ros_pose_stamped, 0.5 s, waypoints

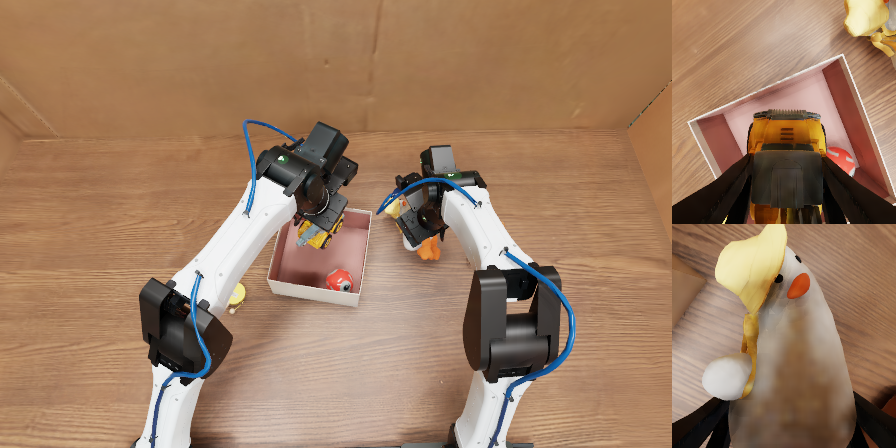R 445 -223 85, 20 3 -98, 49 -87 8, 63. L 438 -20 174, 26 -17 -95, -57 -82 0, 42. Camera 51 -33 903, 44 -1 -90, -2 -100 0
right_pose: {position: {x: 0.4448, y: -0.2233, z: 0.0847}, orientation: {x: 0.961, y: 0.257, z: 0.101, w: 0.012}}
right_gripper: {position: 0.0633}
left_pose: {position: {x: 0.4384, y: -0.0198, z: 0.1738}, orientation: {x: 0.943, y: -0.293, z: 0.151, w: 0.046}}
left_gripper: {position: 0.0423}

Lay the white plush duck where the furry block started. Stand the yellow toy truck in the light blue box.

right_pose: {position: {x: 0.4459, y: -0.2287, z: 0.0809}, orientation: {x: 0.960, y: 0.258, z: 0.111, w: 0.009}}
right_gripper: {position: 0.0575}
left_pose: {position: {x: 0.4373, y: -0.0556, z: 0.1663}, orientation: {x: 0.947, y: -0.271, z: 0.167, w: 0.047}}
left_gripper: {position: 0.0370}
